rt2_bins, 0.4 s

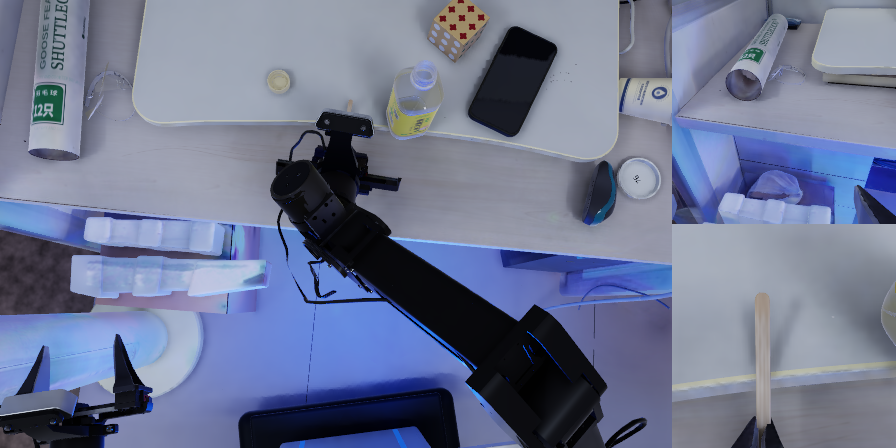R 494 -48 45, 79 -21 -57, -28 -96 -4, 5. L 244 307 135, 97 3 -23, 3 -100 1, 87. Camera 260 -8 804, 15 -2 -99, -12 -99 0

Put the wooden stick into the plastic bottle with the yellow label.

0 125 128 147 127 115 134 255 128 128 128 128 128 128 0
